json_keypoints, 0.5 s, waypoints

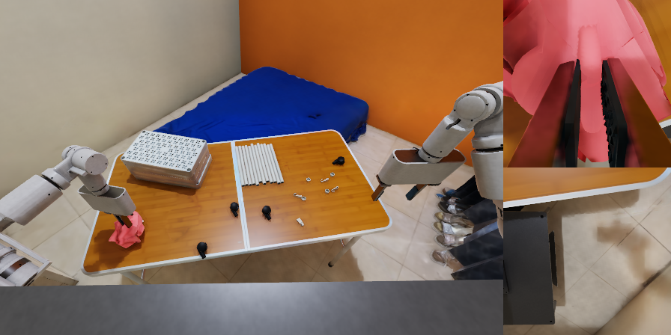R 404 -426 265, 0 -1 -100, 0 -100 1, 94. L 414 457 78, -17 -6 -98, -25 -96 11, 9. Base. Camera 61 0 826, 64 -1 -77, -1 -100 0
{"right": {"points": [404.7, -424.3, 384.6, 404.5, -368.8, 263.9, 404.5, -482.8, 265.4]}, "left": {"points": [435.0, 465.1, 195.5, 410.8, 443.5, 79.0, 418.0, 471.4, 76.0]}, "base": [0.0, 0.0, 0.000]}

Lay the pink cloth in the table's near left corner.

{"right": {"points": [404.8, -424.4, 384.7, 404.6, -368.9, 264.0, 404.6, -482.9, 265.5]}, "left": {"points": [402.5, 531.9, 198.7, 377.0, 514.2, 82.4, 379.4, 534.0, 80.6]}, "base": [0.0, 0.2, 0.004]}
